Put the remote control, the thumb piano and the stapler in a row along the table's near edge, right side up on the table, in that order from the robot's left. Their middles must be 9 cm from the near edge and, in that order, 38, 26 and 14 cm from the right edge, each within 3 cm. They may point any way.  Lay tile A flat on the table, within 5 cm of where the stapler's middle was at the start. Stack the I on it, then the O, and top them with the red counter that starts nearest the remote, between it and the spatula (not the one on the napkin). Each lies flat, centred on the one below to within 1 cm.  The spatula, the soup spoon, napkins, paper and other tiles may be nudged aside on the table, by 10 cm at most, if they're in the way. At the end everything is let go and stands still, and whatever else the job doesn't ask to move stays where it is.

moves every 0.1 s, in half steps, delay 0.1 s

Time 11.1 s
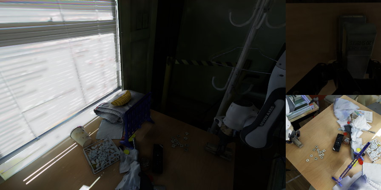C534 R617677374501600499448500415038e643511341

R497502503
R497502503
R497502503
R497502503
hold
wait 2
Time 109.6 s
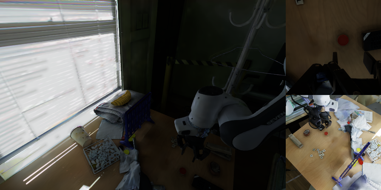C534 R559646344501600500575500434050e644503318

hold
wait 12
R496498500
R496498500
R496498500
hold
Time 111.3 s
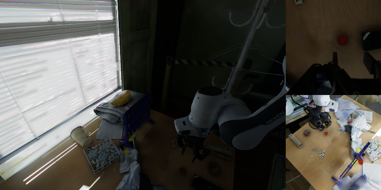C534 R559646344501600499575499433050e644503319

hold
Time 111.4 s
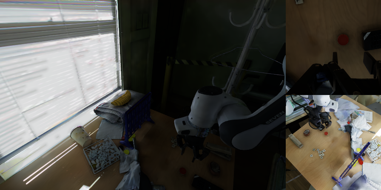C534 R559646344500600499575499433050e644503319

done
